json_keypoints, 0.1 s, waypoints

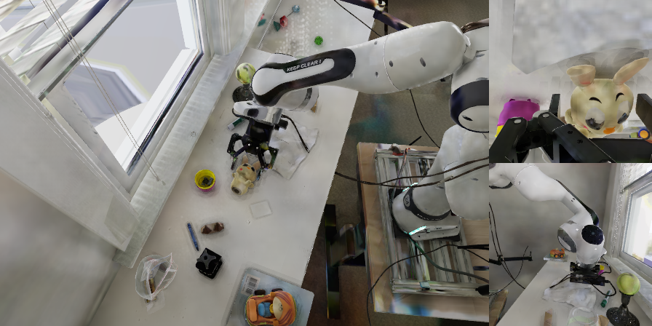R 559 -19 22, 25 70 -67, -94 34 0, 77. Camera 533 399 915, 3 -45 -89, -100 -7 0
{"arm": {"points": [528.5, -103.3, 102.5, 604.3, -35.6, 22.3, 512.8, -2.9, 22.3]}}

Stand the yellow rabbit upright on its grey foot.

{"arm": {"points": [521.7, -103.1, 97.5, 598.3, -35.1, 18.2, 506.8, -1.6, 18.4]}}
